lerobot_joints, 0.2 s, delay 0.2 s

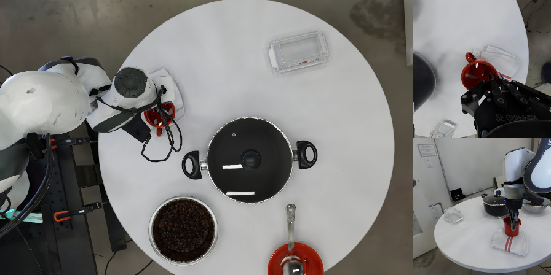R joints 17 28 1 -142 -3 171 -21, 435 146 80, 0 0 -100, -67 74 0, 8. Camera 547 -76 1386, 2 7 -100, 98 -22 1
{"j1.pos": 16.7, "j2.pos": 28.3, "j3.pos": 0.8, "j4.pos": -142.0, "j5.pos": -3.3, "j6.pos": 170.6, "j7.pos": -21.3, "grip.pos": 9}

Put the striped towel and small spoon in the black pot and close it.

{"j1.pos": 16.7, "j2.pos": 27.9, "j3.pos": 0.8, "j4.pos": -142.5, "j5.pos": -3.2, "j6.pos": 170.7, "j7.pos": -21.3, "grip.pos": 0}
